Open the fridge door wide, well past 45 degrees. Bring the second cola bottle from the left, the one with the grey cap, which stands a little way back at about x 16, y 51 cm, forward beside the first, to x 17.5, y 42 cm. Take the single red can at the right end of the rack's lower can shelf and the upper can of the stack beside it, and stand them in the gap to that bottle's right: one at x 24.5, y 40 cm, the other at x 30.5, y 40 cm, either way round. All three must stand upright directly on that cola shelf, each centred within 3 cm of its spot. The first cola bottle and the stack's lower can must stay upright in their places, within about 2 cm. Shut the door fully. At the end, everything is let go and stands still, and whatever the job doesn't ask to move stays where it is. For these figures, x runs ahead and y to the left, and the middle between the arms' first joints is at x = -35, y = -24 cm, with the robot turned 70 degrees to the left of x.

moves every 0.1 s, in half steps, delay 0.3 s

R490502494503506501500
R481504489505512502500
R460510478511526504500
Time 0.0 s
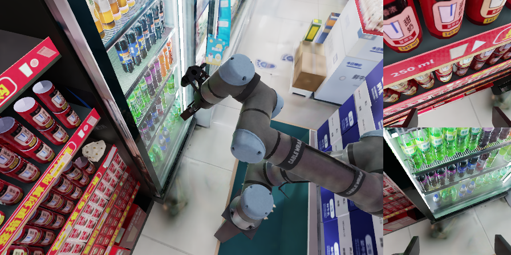C556 R501649369463587531564500577087 L388648225462588529562500579088

R444516468516538505500
R425520457521550507500
R412524450525560510500
R400524443528566511500
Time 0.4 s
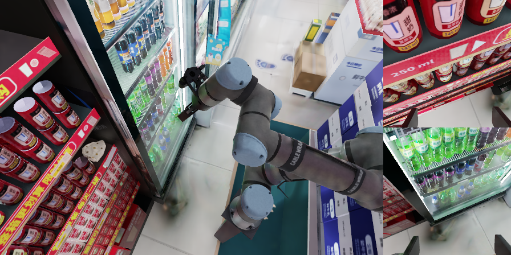C556 R499649368464587535568499574087 L388648225462588529562500579088

R393524440530570512500
R386526434533574512500
R380524431536576513500
R375526426539580514500
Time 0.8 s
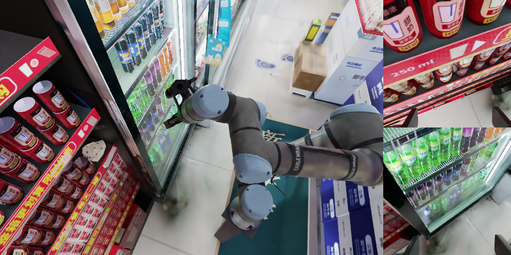C556 R489653363472582550583495555087 L388648225462588529562500579088

R371528422540582513500
R365528432539582514500
R360530441538580512500
R359528468532566511500
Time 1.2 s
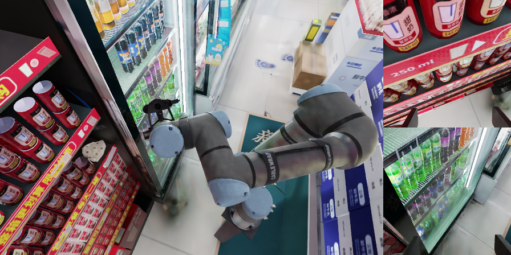C556 R475656355488573567597493525087 L388648225462588529562500579088

R360526494527554509500
R382522515519538506500
R404518528511524504500
R432512530505514502500
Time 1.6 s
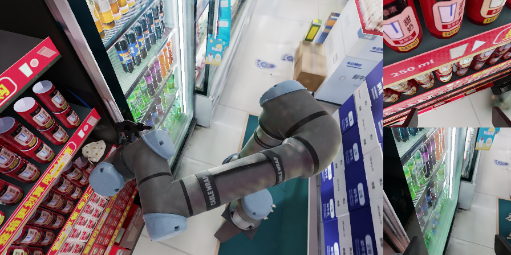C556 R459659348509562578600497492087 L388648225462588529562500579088

R451508527503508501500
R470506520
R482504513
R490502507
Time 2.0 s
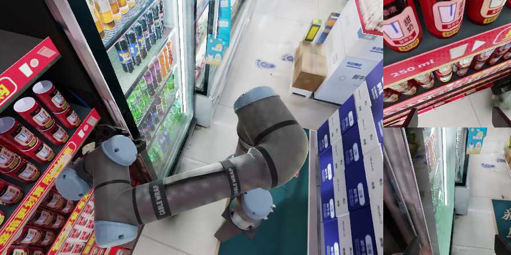C556 R447661350517558580598500479087 L388648225462588529562500579088

R496500504
R496500502
hold
hold
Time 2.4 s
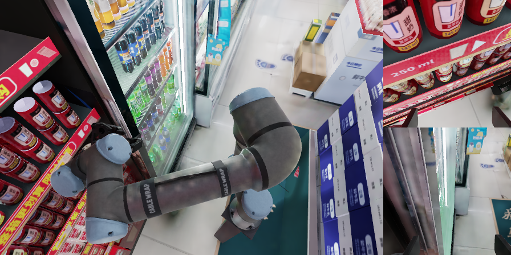C556 R444662352518558580597500478087 L388648225462588529562500579088

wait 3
R505500515
R510500529
R516500541
R519500546
R517500543
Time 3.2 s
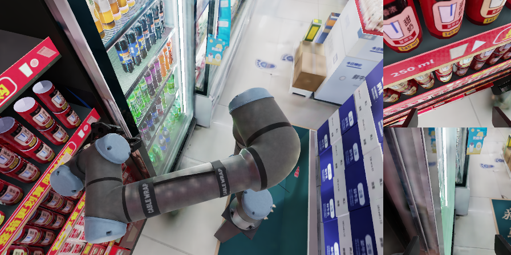C556 R443662352518557580597500478087 L388648225462588529562500579088

R514500538
R521500523
R526500512500498500500
R547500499500494500500
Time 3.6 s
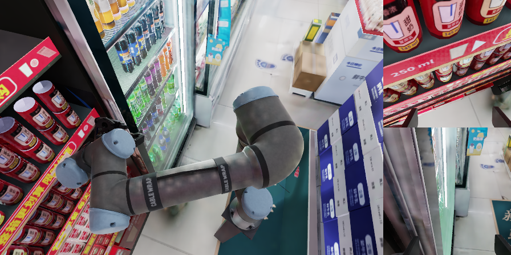C556 R445662357518557580597500478087 L388648225462588529562500579088

R565498487500492500500
R595498479500488500500
R619498474500484500500
R633500471500482500500
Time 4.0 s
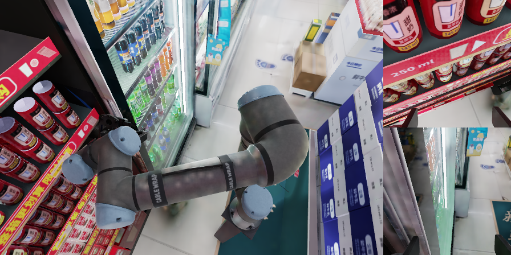C556 R448662359518557580598500478087 L388648225462588529562500579088

R640502472500482500500
R639502474500482500500
R635504479500482500500
R625504482500484500500
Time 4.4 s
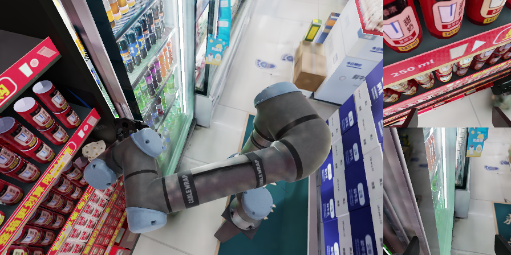C556 R461661356513557581599500484087 L388648225462588529562500579088

R618504485500484500500
R608504488500486500500
R600502490500488500500
R586502493500490500500
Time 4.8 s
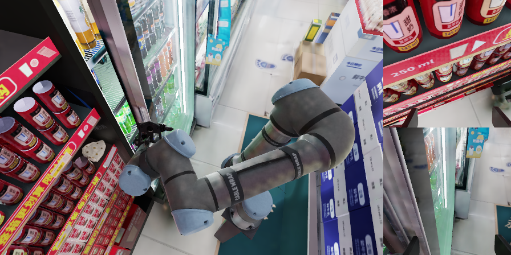C556 R477661353507557582600500492087 L388648225462588529562500579088

R576502491500490500500
R562502480500492500500
R549502469500492500500
R534502456500496500500
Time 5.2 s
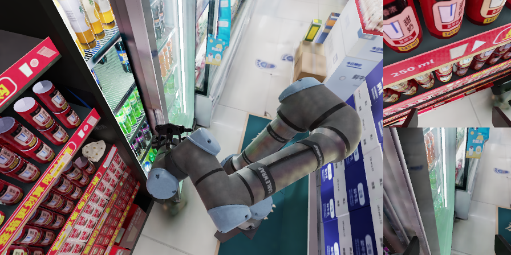C556 R489661352502557582600500497087 L388648225462588529562500579088

R520502447
R494502449500510500474
R472500454500520500474
R436500463500538500460
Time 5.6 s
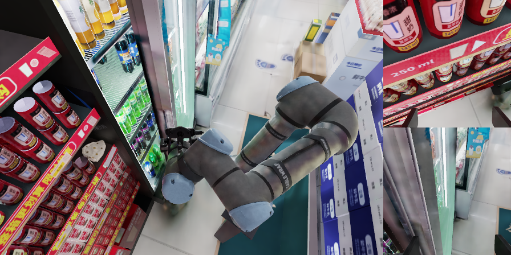C556 R495662349500557582600500500087 L388648225462588529562500579088

R407500471500552500460
R385500489500562500460
R370500505500568500460
R380500525500566500460
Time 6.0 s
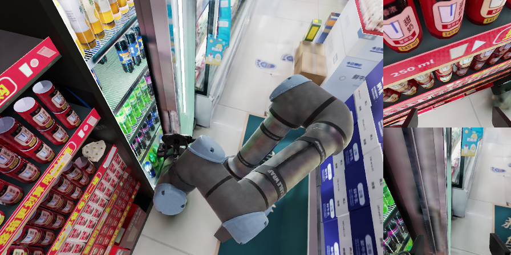C556 R492661343506557582600500493070 L388648225462588529562500579088

R395500541500562500460
R427500564500554500460
R456500581500548500469
R481498583500538500482
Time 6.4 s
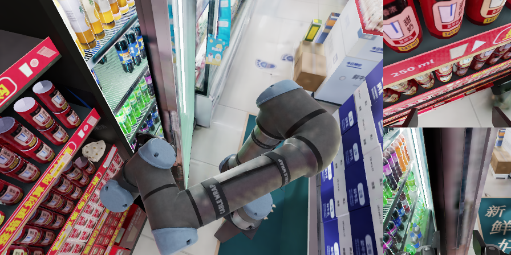C556 R478661342527557577594500467036 L388648225462588529562500579088

R498498581500532500490
R506498566500522500495
R509498554500516500500
R509500536500510500500
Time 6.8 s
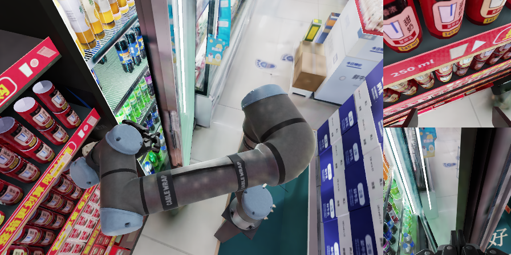C556 R471661351542557570586500448003 L388648225462588529562500579088

R505500522500506500500
R504500512
R501500506
hold
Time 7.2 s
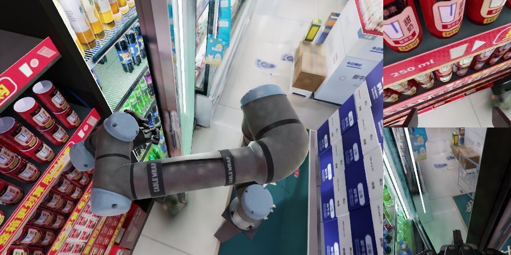C556 R472660358548557567581500442000 L388648225462588529562500579088

hold
hold
hold
hold
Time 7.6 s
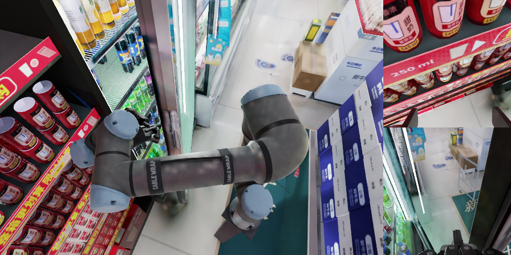C556 R472660359548557566581500441000 L388648225462588529562500579088

R514500497
R531500495500502500500
R538500496
R542500494
R542500494
R542500494500504500500
R548500494500510500500
R553500494500514500500
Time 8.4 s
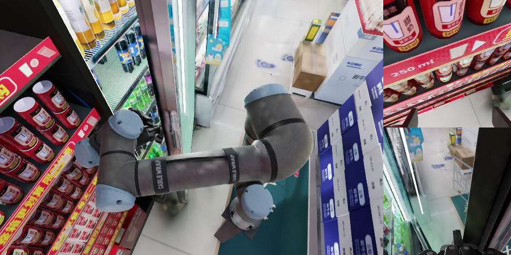C556 R476660359549557566580500440000 L388648225462588529562500579088

R578500490499526498500
R597500489500534500500
R636500490500552500500
R665500489500566500500
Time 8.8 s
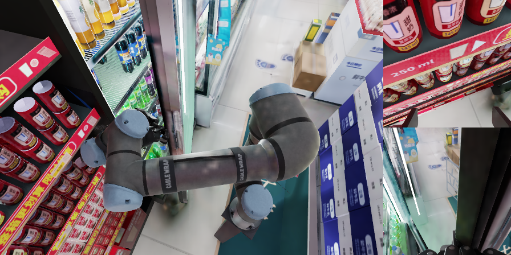C556 R481660358551557564578500438000 L388648225462588529562500579088

R694498494500578500500
R713498496500584500500
R725498503500586500500
R732498506499584498500
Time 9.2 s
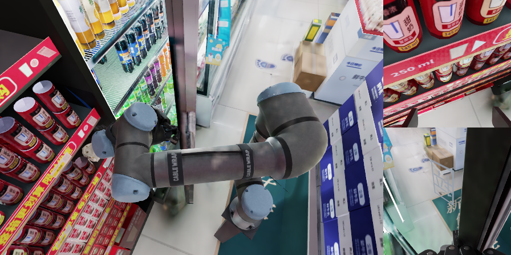C556 R495661357562558553565500424000 L388648225462588529562500579088

R733500514499578498500
R734500521499574498500
R732500529500556500500
R732500533500538500500
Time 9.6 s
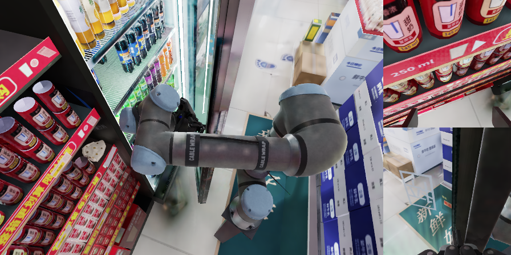C556 R522660358576558529535500406000 L388648225462588529562500579088

R730500543500516500500
R729500550500500500500
R726502558500484500500
R723502565500476500500
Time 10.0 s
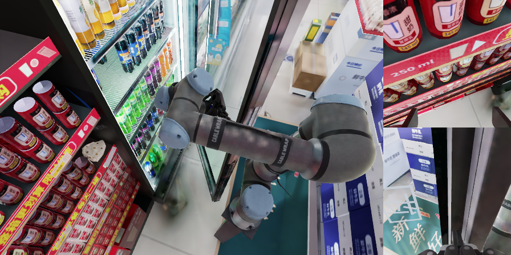C556 R549660362581558509511500401000 L388648225462588529562500579088

R714502569502470499500
R707500573502466499500
R692500574501462497500
R678498574501460497500
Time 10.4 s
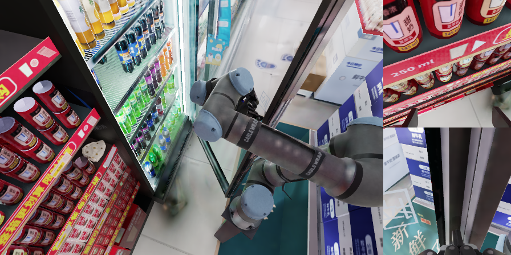C556 R576660369581558512514500401000 L388648225462588529562500579088

R655498567501462497500
R636496561501464497500
R616496551501468497500
R599496546501470497500
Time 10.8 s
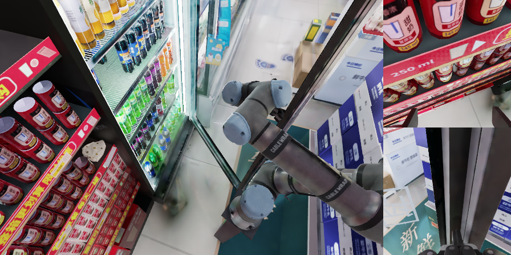C556 R599661378578558524530500404000 L388648225462588529562500579088

R585496540501472497500
R577496537501474497500
R569496535501476497500
R564498533502478499500
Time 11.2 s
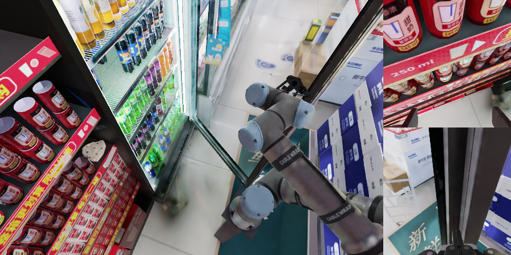C556 R614661385573558535543500410000 L388648225462588529562500579088

R559498533502480499500
R556500532500480500500
R555500533500480500500
R553502534499480498500
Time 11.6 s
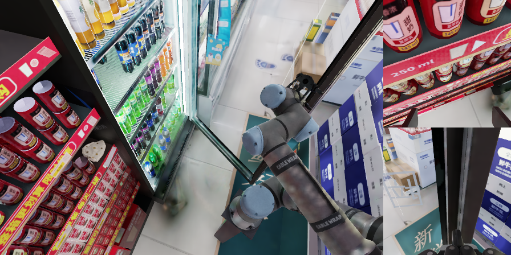C556 R622660390570557543552500415000 L388648225462588529562500579088

R553502534499478498500
R554502536499478498500
R555502537500478500500
R556502539500478500500
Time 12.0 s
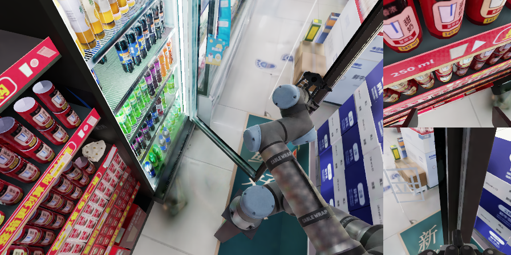C556 R629660394566558548559500419000 L388648225462588529562500579088

R544502529500484500500
R530500520500488500500
R518498513502494499500
R508498507
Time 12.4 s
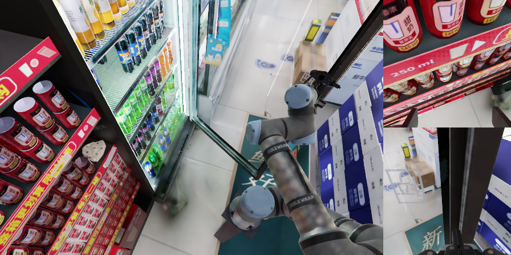C556 R635660399562558554566500425000 L388648225462588529562500579088

R504500503
hold
hold
hold
